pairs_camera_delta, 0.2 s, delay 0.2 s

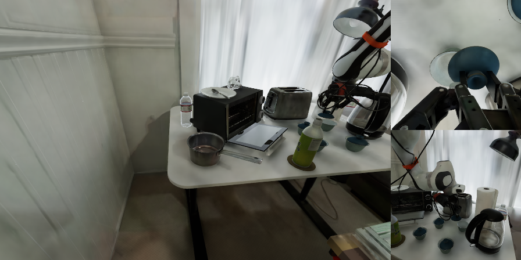R 696 -99 837, 12 76 64, -89 -21 41, 27. Camera 433, 1 -88 -48

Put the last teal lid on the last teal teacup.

position x=+43 y=+15 z=+26 rotation rx=+1.4 ry=+6.2 rz=+4.2 grip=-27
